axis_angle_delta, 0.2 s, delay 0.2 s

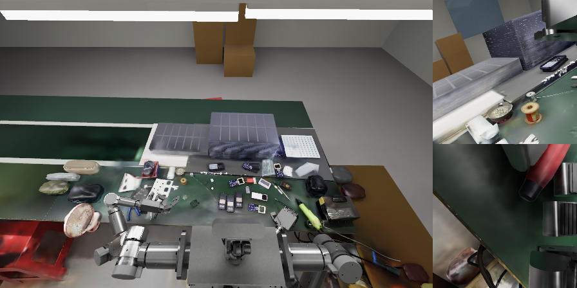R 261 -389 -20, 8 -21 -97, -29 93 -22, 12, tips -59 -78 126, -63 -102 126, -34 -104 111, -6 -90 64. L 362 426 119, 94 0 -35, 0 -100 1, 129, tips -62 47 147, -95 192 126, -74 219 119, -11 105 32. Camera -84 59 1220, 62 1 -78, 1 -100 -1

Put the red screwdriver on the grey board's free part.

right position: 0.2 -0.3 -0.3; rotation: -0.98 -0.21 0.01 2.4; gripper: 1.1; thumb: 0.1 -0.1 -0.1; middle: 0.0 -0.1 0.1
left position: 0.0 0.0 0.0
